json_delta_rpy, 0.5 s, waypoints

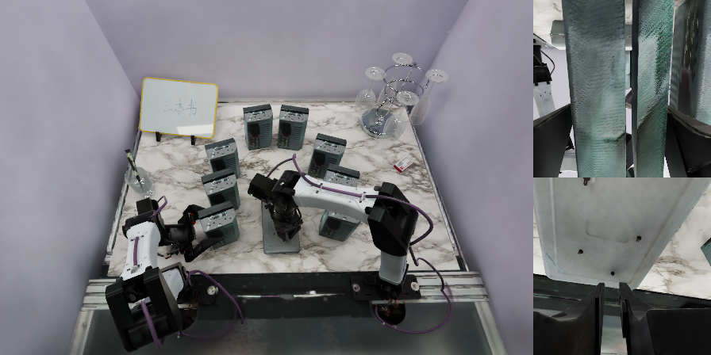R 149 -10 73, 0 0 -100, 31 -95 0, 17. L 165 203 110, 26 -74 -62, 94 34 -1, 85. Camera -146 61 940, 50 -1 -87, -2 -100 1

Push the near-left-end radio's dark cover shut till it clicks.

{"right": {"position": {"x": 2.7, "y": 0.1, "z": -7.7}, "rotation": {"roll": -0.4, "pitch": 0.0, "yaw": 0.0}}, "left": {"position": {"x": 2.3, "y": 1.7, "z": -6.9}, "rotation": {"roll": 0.4, "pitch": -0.3, "yaw": 0.0}, "grip": 0.92}}
